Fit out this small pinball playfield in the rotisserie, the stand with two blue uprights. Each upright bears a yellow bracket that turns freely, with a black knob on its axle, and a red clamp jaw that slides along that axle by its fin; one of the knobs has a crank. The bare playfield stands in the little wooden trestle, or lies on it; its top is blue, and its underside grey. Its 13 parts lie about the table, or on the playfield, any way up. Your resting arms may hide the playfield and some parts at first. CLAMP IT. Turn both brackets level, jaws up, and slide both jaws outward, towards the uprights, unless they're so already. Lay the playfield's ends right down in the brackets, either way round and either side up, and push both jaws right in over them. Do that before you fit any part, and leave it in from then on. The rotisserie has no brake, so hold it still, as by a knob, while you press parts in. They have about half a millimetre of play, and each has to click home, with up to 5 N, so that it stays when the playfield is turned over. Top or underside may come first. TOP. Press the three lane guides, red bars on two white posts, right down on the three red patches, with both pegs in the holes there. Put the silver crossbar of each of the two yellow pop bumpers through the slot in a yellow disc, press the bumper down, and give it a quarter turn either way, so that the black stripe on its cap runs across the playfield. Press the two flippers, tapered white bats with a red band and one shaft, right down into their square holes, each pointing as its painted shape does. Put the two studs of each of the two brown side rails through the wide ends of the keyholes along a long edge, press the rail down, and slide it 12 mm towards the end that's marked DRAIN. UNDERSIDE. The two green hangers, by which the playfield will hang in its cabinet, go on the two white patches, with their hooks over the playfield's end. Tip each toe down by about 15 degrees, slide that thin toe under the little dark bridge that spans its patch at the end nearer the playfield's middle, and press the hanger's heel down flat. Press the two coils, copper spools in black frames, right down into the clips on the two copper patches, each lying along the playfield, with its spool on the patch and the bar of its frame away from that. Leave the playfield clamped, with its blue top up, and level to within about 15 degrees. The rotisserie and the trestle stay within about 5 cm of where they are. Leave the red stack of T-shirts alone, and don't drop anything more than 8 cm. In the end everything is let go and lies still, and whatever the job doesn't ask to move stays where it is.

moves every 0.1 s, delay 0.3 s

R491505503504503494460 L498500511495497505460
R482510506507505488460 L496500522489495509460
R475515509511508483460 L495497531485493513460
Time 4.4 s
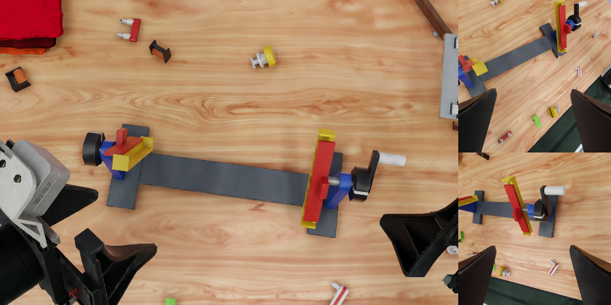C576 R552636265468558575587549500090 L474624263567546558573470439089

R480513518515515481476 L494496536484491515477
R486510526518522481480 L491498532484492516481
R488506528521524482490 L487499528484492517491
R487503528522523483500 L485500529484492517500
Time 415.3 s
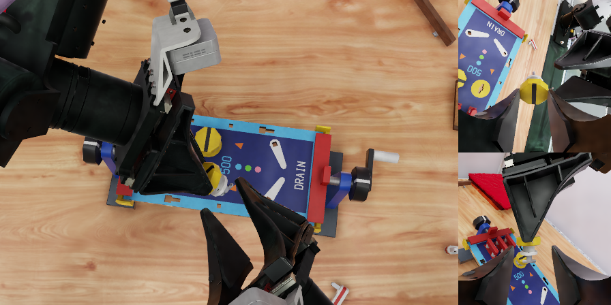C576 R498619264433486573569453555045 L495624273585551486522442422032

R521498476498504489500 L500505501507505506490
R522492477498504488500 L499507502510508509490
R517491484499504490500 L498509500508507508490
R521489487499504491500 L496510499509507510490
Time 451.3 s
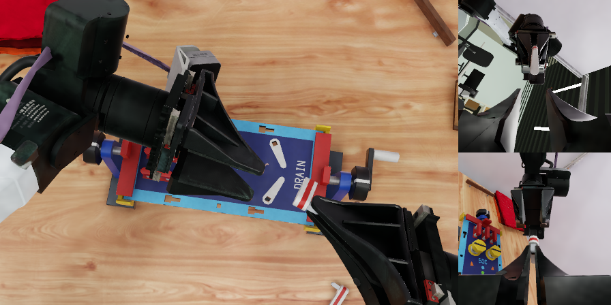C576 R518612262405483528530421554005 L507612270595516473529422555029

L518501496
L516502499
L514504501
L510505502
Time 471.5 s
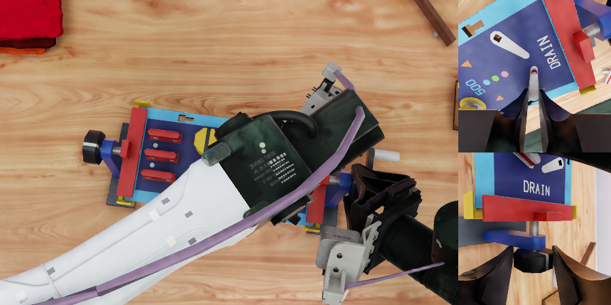C576 R538662278437551558508430571046 L514659275517595525582500442012

L495512497499499504490
L496512497499499504490
L495512497499499504490
L495512497499499504490
L495512498499499504490
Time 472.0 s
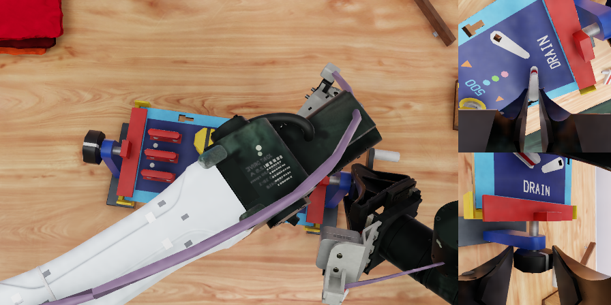C576 R538662278437551558508430571046 L514659275518595525582500442011

L495512498499499504490
L495512498499499504490
L495511497499499504490
L495512497499499505490
L495512497499499505490
L495511498499499504490
L495512498499499505490
L495512498499499505490
L495511498499499505490
L495511498499499504490
L494511499499498504490
L494511499499499504490
L495511498499499505490
L495511498499499505490
L495511498499499504490
R499501500499501501518 L494511499499498504490
R499501500499501501518 L494511499499499504490
R500501500499501501518 L495511498499499504490
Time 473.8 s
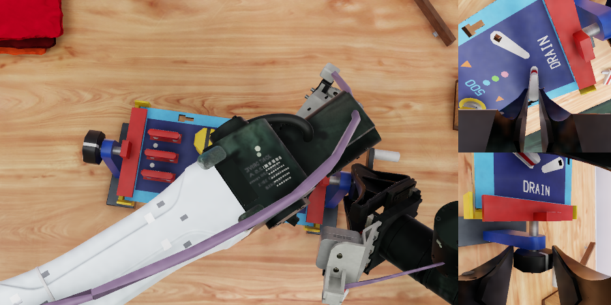C576 R538662278437551558508430571046 L514659275518595525582500442011

L495510498499499504490
L496508498499499504490
L496508498499499504490
L496508498499499504490
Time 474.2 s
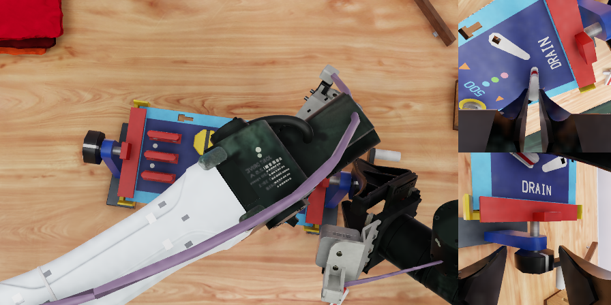C576 R538663278437552558509431572063 L514660275517595525582500442012

R510492491 L497504499499499502490
R519484482 L499500499499500501490
R517486481
R518483478497498499500 L500497499499501500490
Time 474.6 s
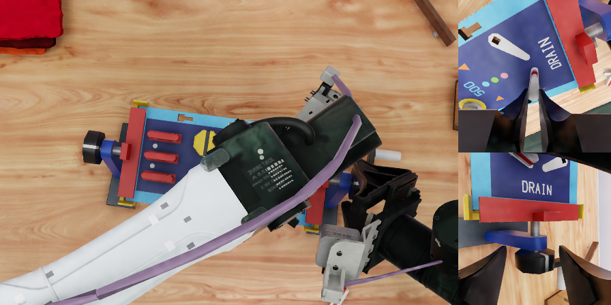C576 R538661277437551559510430571063 L514660275517595526582502442012

R516485476492497497500 L501494500499501498490
R515487479491497497500 L502494500
R510469486493498499500 L502494499499501498518
R504462490492499501500 L502494499499501498518
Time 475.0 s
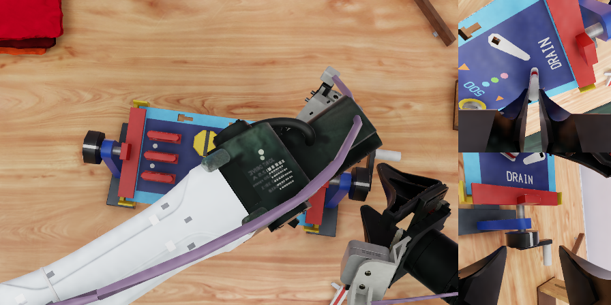C576 R545655273439550561513430570063 L514660275517595526582502442012

R502454494490500502500 L502494499499501498517
R501468495491500501500 L502490500
R502471493488503502500 L503481500500501496500
R503472491486504503500 L503476501501501496500
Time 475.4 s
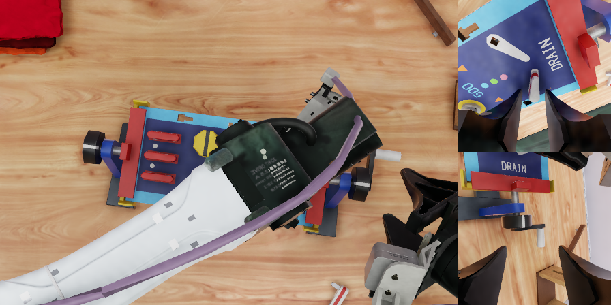C576 R548642273439550562515431571063 L513662274515596525582502442028

R504461492485506504500 L503471502501501496500
R507456496484511505500 L505463504502501496500
R509462495480514506500 L504458503502501496500
R512472495477517506500 L500452503502501496500
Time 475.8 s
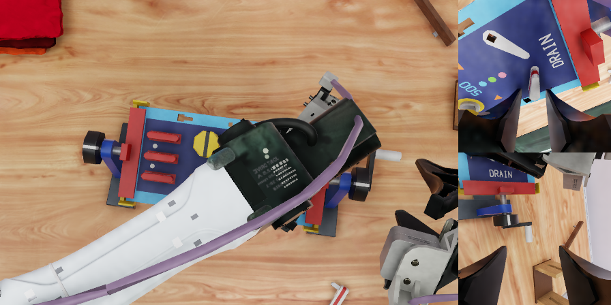C576 R548631273441554560520438576063 L513660274515596523581502442029

R515480495476519506500 L495450501
R515488494477519505465 L481455500501500498500
R514491493479518505465 L469461500
R512492493482516504474 L460469499502501499500
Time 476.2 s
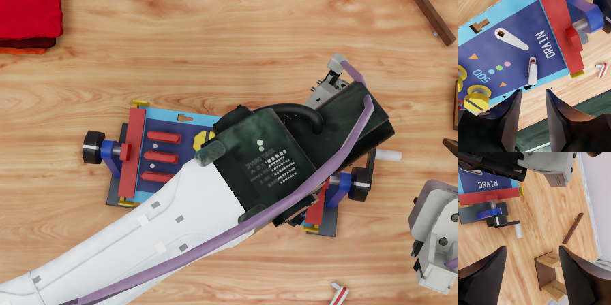C576 R550621275446560559535453581059 L514647275518595526582500442029

R511491494484515504500 L454467497504502496500
R511489494485515504500 L453463495506502493500
R510489496485515504500 L454463495508503491500
R509492495489512503500 L473469500508503491500
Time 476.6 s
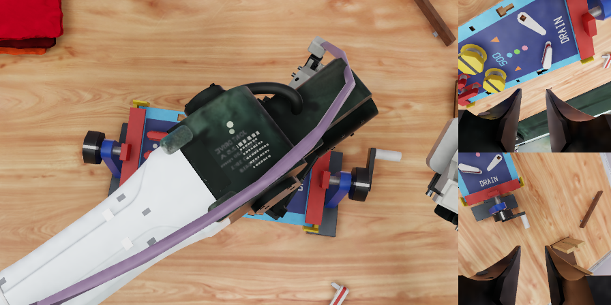C576 R552619276451567555547467582029 L504645275514596523583502444029

R508496495489512503500 L476479499509503491500
R509498495489512502500 L476487497509504492500
R510497497488514503500 L466493493509503493500
R510506500487515503500 L471495490512503492500
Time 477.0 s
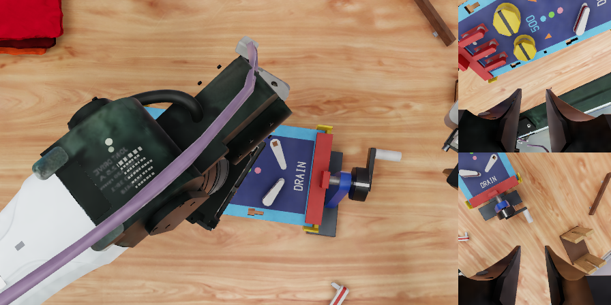C576 R554618277455571554557477579029 L491638272516595527583501445029

R511516500487516503500 L481500488515503490500
R510522499487516503500 L490509486516503491500
R510533498487515503500 L500517488517502492500
R510542499488515503500 L511519489517502491500
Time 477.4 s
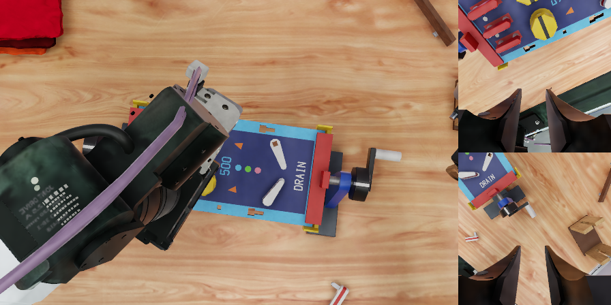C576 R556620278460576551569488571029 L477644264517594529583502444029

R510547501489514503500 L517520490518500490500
R508531502494511502500 L518508499515498490500
R505512504499507501500 L517508500516497488500
R503498505502504500500 L516509499516496487500
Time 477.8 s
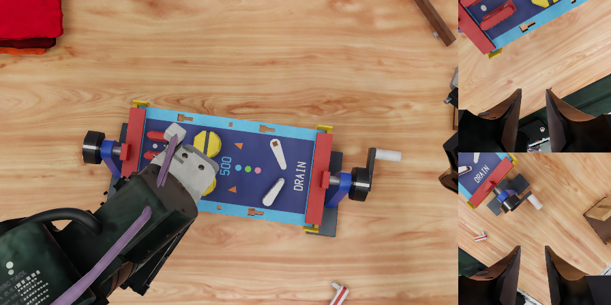C576 R558632277465582545577498563029 L475654256518592534580506440029

R502495503503502500500 L513519491517496487500
R502497501 L513508494514497488500
R502497499 L531493501515496485500
R502498499 L546481505516495483500
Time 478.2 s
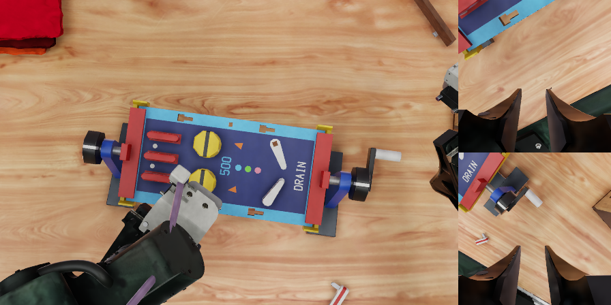C576 R558636278466582546581500559029 L475664251520589541580510440029

R502499498 L550479504516495483500
R502499499 L553477503513496485500
R501500499 L554471508511495485500
L559463511511494484500
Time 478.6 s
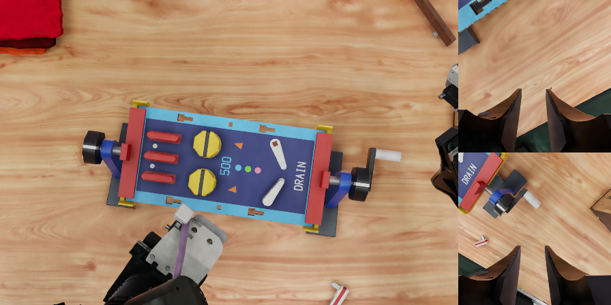C576 R559635278467582547581499559029 L483667246526583549579511440029

L549465511510495485500
L549472506509496486500
L549480504508496487500
L557483502508496488500
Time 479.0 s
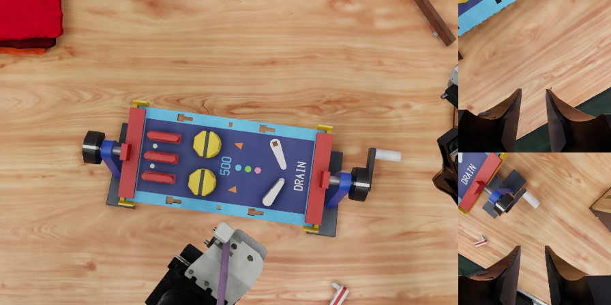C576 R559635278467582547581499558029 L495663247530579554581509442029

L548483503507497488500
L548486502507497487500
L547489501507496486500
L555494499507497486500
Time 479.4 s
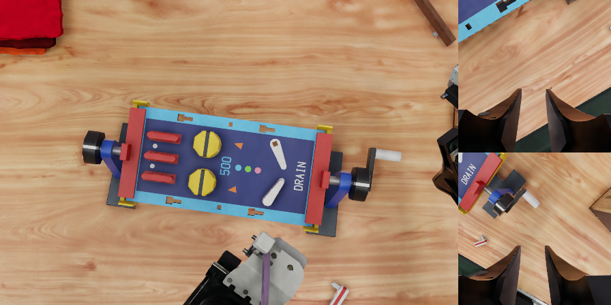C576 R559635278467582547581499558029 L505665246531577556581510442029

L548491499506497487500
L547493498506497487500
L548492497506496485500
L553495494506497485500
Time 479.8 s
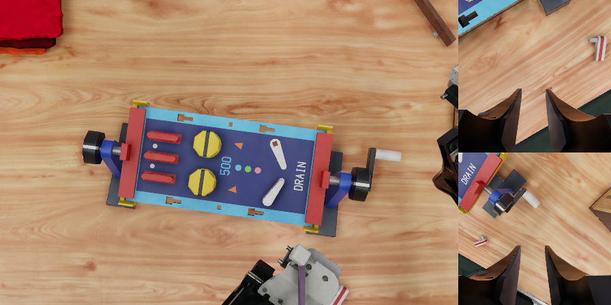C576 R559635278467582547581499558029 L514670244532575558581510442029

L545495495505497486500
L540493496505497487500
L536489498505497487500
L537487498505497486500
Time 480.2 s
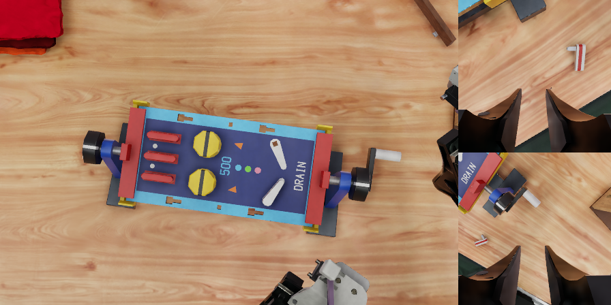C576 R559635278467582547581499558029 L523676241534573559582509443029

L534488497505498487500
L530488498505497488500
L529485499504497489500
L528483500504497489500
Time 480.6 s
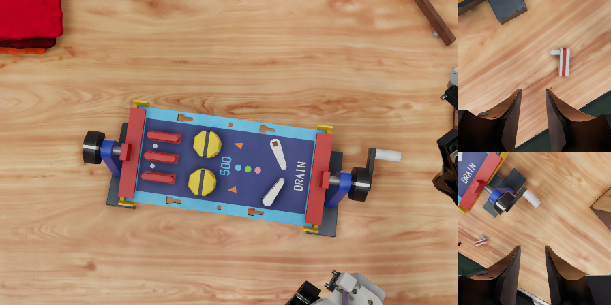C576 R559635278467582547581499558029 L528680239536571561582507443029

L527483500504498489500
L525484499504498489500
L525485499504498490500
L523484500504498490500
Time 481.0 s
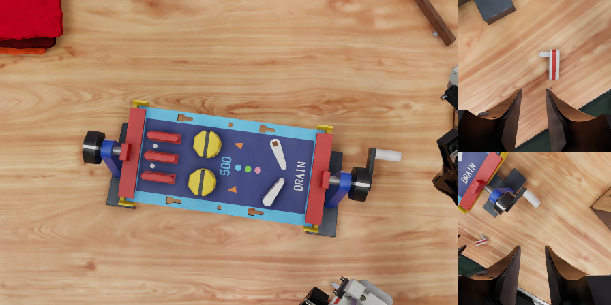C576 R559635278467582547581499558029 L531681238536570561582506444029

L522482501504498490500
L520480502504498490500
L519479502504498490500
L518480502503498491500
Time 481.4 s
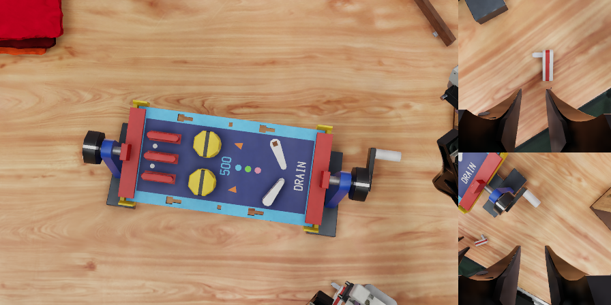C576 R559635278467582547581499558029 L532682238537570562582506444029

L517480502503498491500
L516482502503498492500
L511487502502499494500
L505492501501499497500
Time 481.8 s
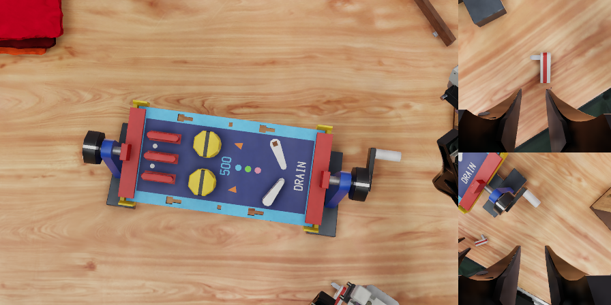C576 R559635278467582547581499558029 L534681238539568563583504444029

L501497501
hold
hold
hold
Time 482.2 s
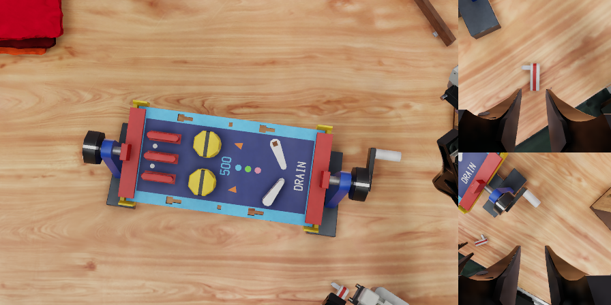C576 R559635278467582547581499558029 L537678238541564565584501445029

hold
L500506500
L501511501498501501500
L501513501
L502516501
L502519500
L501521500498501502500
L501521501498502502500
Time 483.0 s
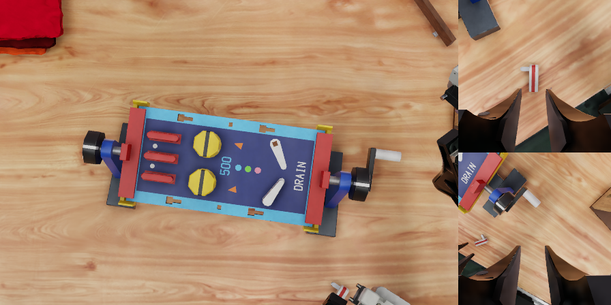C576 R559635278467582547581499558029 L538678238542564565584500445029

L501520502498502501500
L500520502498502501500
L498519502498501502500
L496519502498502503500
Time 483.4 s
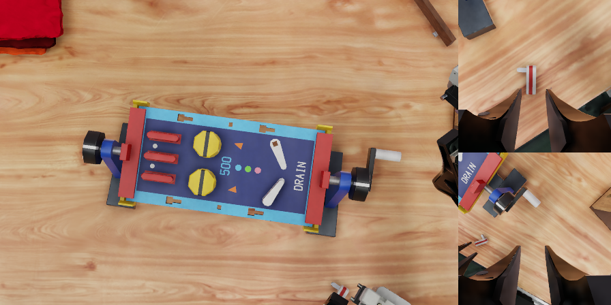C576 R559635278467582547581499558029 L539680238542563565584500446029

L494518501498502504500
L494516501498502504500
L493516501498502505500
L493517501498502505500
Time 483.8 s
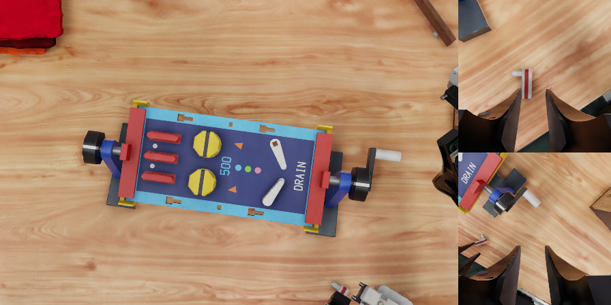C576 R559635278467582547581499558029 L541681239544562565584498446029

L493515501498502504500
L493512500499502504500
L496506499
hold
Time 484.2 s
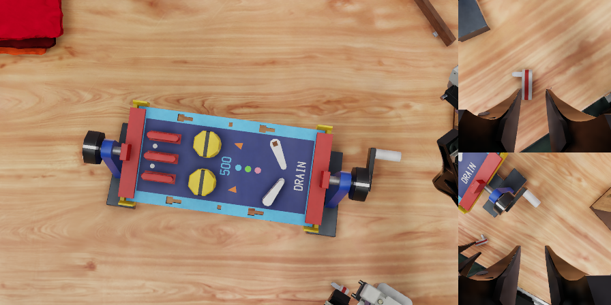C576 R559635278467582547581499558029 L540684239543564564584499445029

L501499499
hold
hold
L501499500500499499471
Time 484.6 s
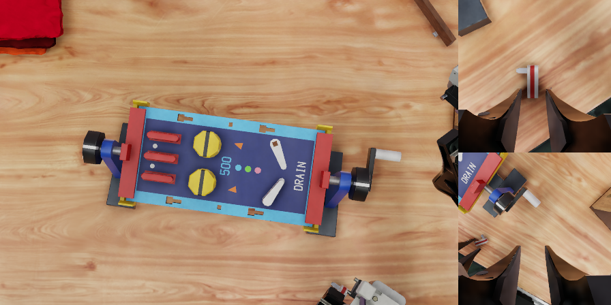C576 R559635278467582547581499558029 L538686239542566563583500444029

L501499500500499499471
L501499500500499499481
L501499499500499499489
L501499500500499499489
